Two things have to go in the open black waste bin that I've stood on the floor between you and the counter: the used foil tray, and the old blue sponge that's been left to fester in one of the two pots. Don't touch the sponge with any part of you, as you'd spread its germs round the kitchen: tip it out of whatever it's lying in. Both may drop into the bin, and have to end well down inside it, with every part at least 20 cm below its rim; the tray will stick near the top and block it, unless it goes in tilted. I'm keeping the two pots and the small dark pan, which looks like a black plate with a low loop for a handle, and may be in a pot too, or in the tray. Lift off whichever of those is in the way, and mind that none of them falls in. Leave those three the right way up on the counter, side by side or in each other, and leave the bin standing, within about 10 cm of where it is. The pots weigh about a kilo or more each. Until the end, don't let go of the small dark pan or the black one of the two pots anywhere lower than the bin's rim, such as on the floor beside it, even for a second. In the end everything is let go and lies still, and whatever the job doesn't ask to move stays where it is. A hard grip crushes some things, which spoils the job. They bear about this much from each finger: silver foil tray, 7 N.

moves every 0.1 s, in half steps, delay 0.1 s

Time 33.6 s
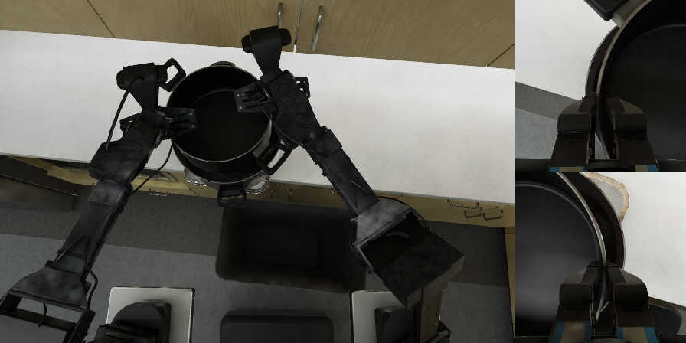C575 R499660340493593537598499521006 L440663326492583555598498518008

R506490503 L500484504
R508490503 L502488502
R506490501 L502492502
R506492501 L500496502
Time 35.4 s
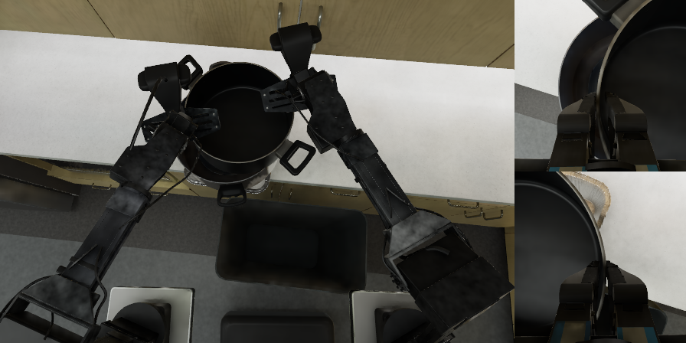C575 R514656339491592539597499523006 L456658323492581558598496519008

R627514482496500502495 L621512482497498508492
R627514484 L623512482497498508492
R625514484 L619512482497498508492
R623516484494500503495 L617512483497498508492
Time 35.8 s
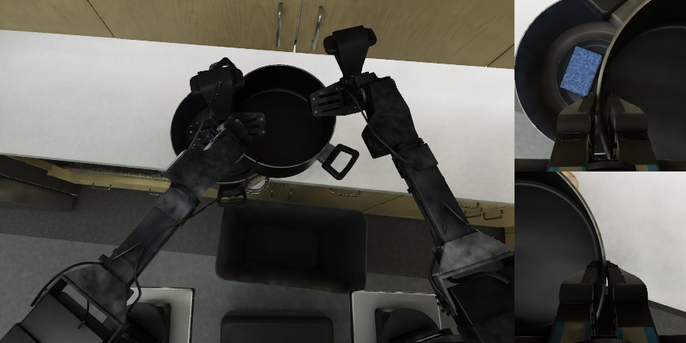C575 R537655336490591539597500524006 L479657320491581558598496520008

R623516484 L617512481497498508492
R625516484496500502495 L617514481497496508492
R625516484 L617514483497496508492
R621526488496500502495 L615524485499496510492
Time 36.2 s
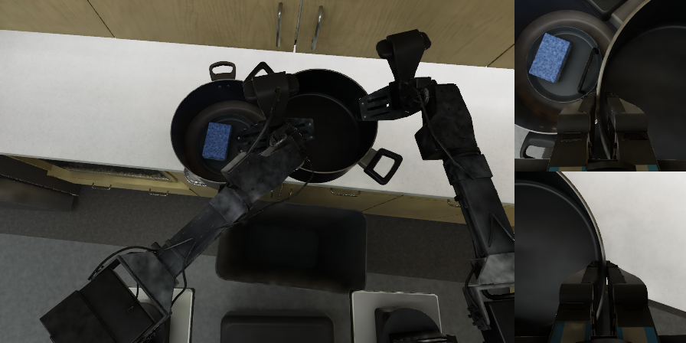C575 R559655333489592538597501526006 L502656316490581558598497521008

R618536493 L611532487499496510492
R600558499496500504495 L592556496499496510492
R583576505496500504495 L577572503499496510492
R556608516495500507495 L548602515499496510493
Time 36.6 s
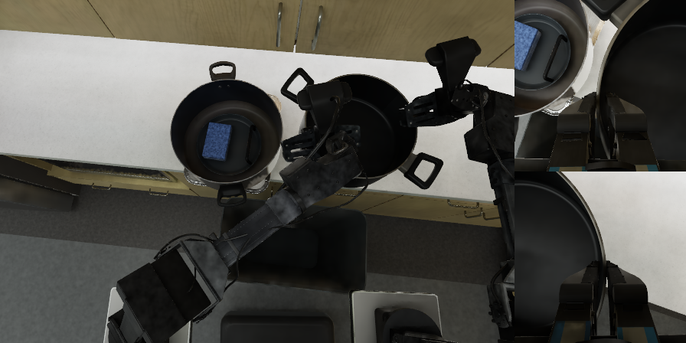C575 R580658331489591540596500527006 L523659314489581558597497522008

R535636520493500507495 L529622521499496510493
R515650526493502505495 L505636530499498510493
R505654528493502505495 L495642531499500510493
R497652525493502505495 L485640530499500510493
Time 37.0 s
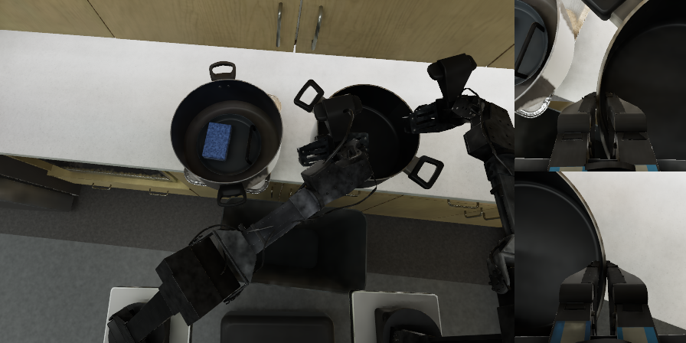C575 R588675335488591539596500528006 L530677317488581557597497523008

R492652521493504505495 L481636526499498510493
R492644515494504505495 L478632519499498512493
R491638509494504505495 L478626515499500512493
R490632501493502505495 L477616507497500510493
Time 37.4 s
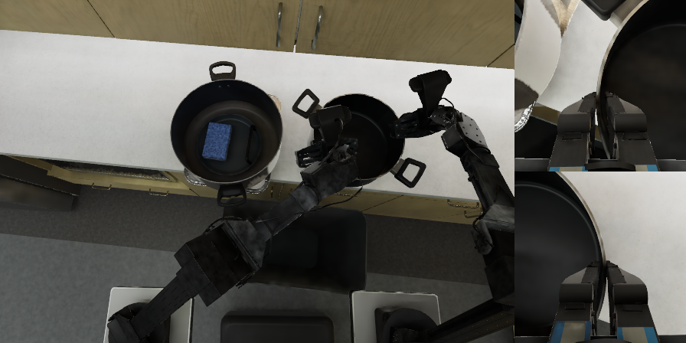C575 R588695339488591539596501528006 L531697321488581558597497523008

R490626497493502507495 L476612503497500512493
R491608493494504505495 L478596499499500510493
R491588493494504501495 L480580498499500508493
R493568493 L478566499499500506493
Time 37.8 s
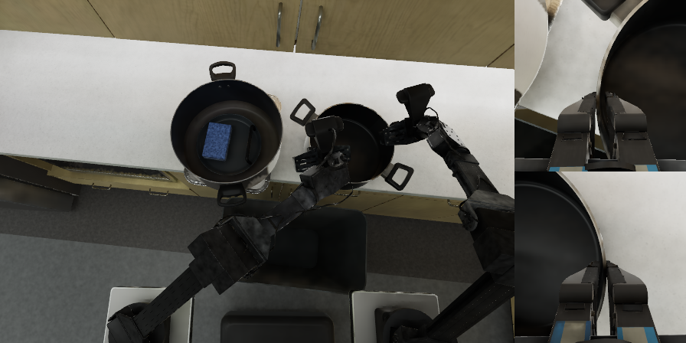C575 R588710340488591539596501528006 L531712322488581558597498523008

R493564491496504498495 L475564497499498506493
R493556491 L477554497
R491552491 L477550495499500506493
R491546489494502501495 L475540495499500506493
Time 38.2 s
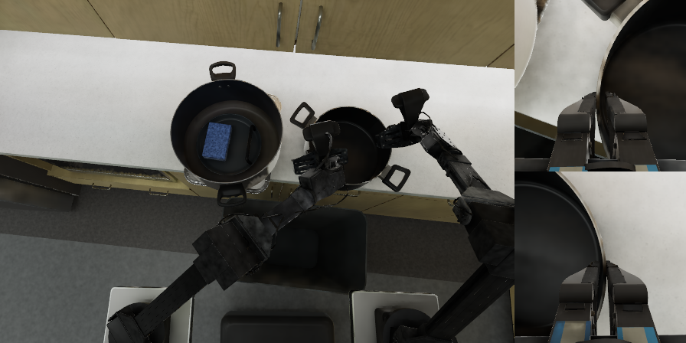C575 R588716340490591540596499527006 L531718322490581558597495523008

R489540489494502503495 L475530495499498508493
R491536489494502503495 L475528493497498510493
R491536489494504503495 L475526493497500510493
R493536489494502503530 L477524493497500510528
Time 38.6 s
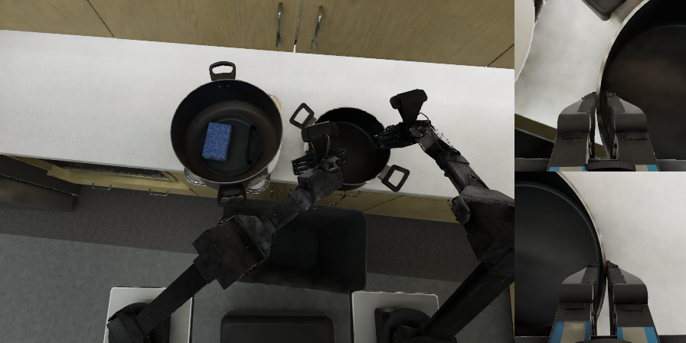C575 R588716341490591540596498528006 L531720322491581558597494523008

R491536489494502503530 L477524493497500510528
R490532487492502503521 L481524490497498508521
R485520490494500505500 L490522487496500504500
R481512494 L500520484
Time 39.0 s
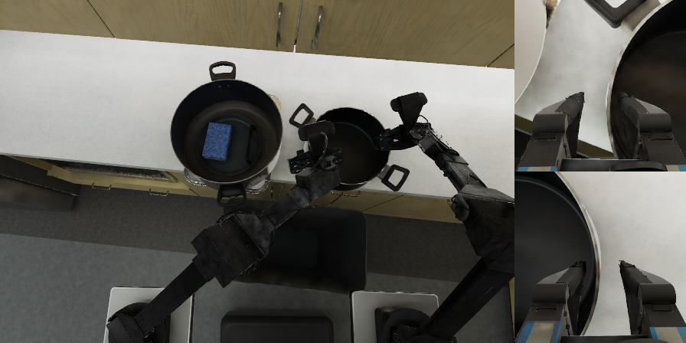C575 R590720340491592539596498526034 L528720323487580559597497525035

R484504498 L503514490
R488504497 L503510492
R490502499 L505506493
R492500501 L505504493
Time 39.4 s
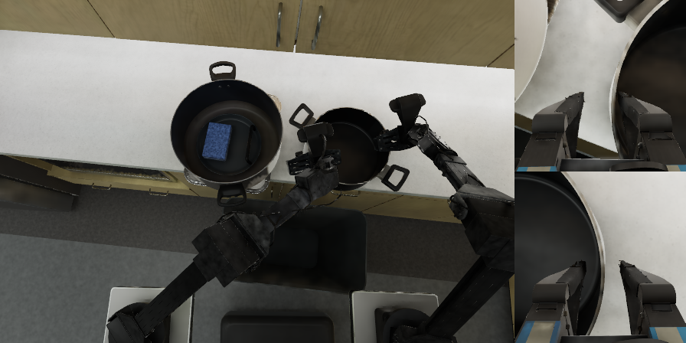C575 R589721339490592538597500526034 L527722323487580558597498524035

L506502495
L504498498
L504496500
hold
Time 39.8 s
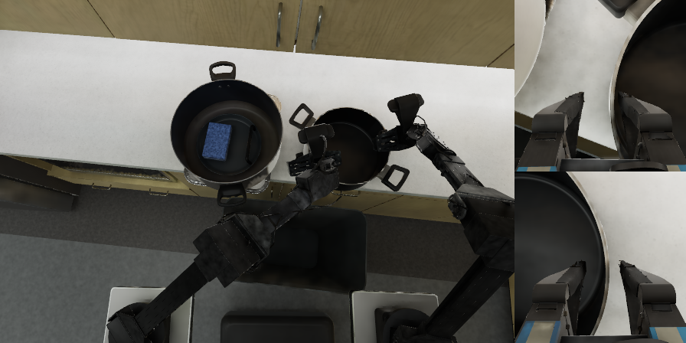C575 R588721339489592538596500527034 L527723322487581558597499524035

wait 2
R500500500500500500466 L501486494
R500500500500500498466 L505474487
R500500500500500500480 L510440467
R498500500500500500495 L519406452
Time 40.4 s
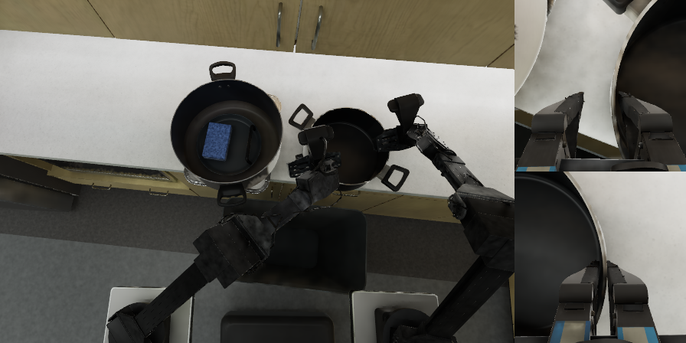C575 R588721339490592538596500527006 L527723320486581557597500524036

R502500500500502500495 L504372449500504498500
R504498500500504500495 L489358453497504494500
R518498496 L465362460493506495500
R532496494500506502495 L450366465491508493500
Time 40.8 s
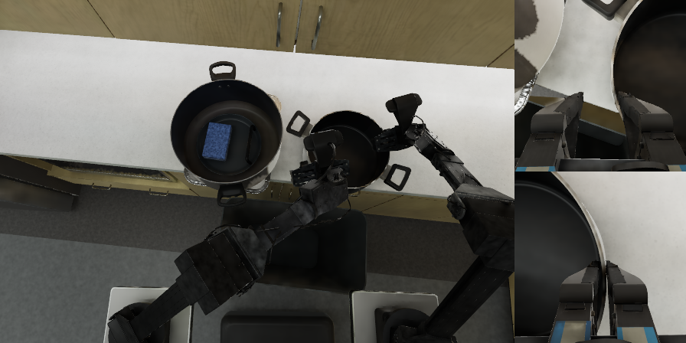C575 R587721339490592538596499528006 L527705310488583555598500521036

R568490492500512502495 L438374471487510493500
R603486488500516500495 L429378476485512494500
R635486487502518500495 L414390490483512492500
R658484490504520498495 L405400499481512490500
